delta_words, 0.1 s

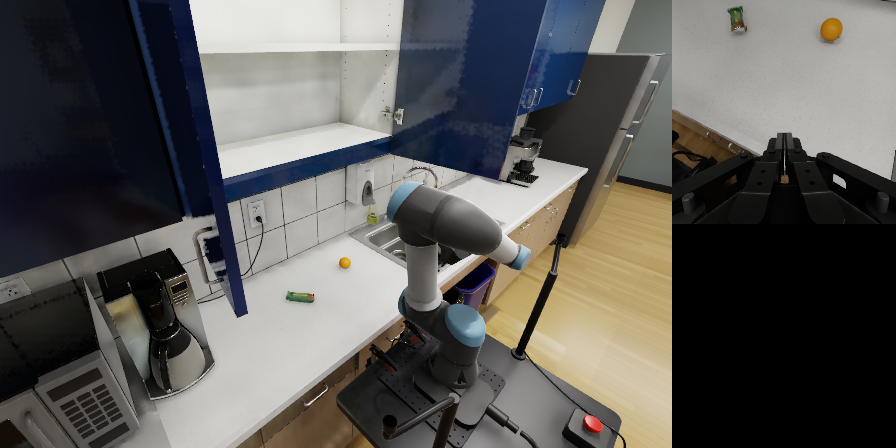R 355 793 1016, -66 73 19, 36 7 93, 1. Camera 1158, 0 50 87, 100 0 0

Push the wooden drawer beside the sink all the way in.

R right 38 down 36 away 22 tipaway 7 ccw 13 tipleft 7 close 1
